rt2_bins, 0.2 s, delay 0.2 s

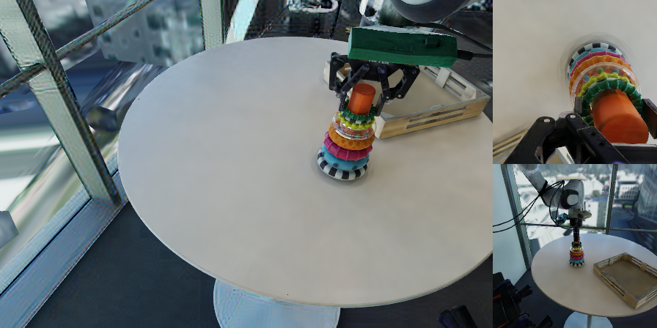R 620 73 154, 1 1 -100, 64 77 1, 61. Camera 276 494 524, 61 -33 -72, -47 -88 0

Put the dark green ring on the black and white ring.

0 128 128 145 129 126 128 174
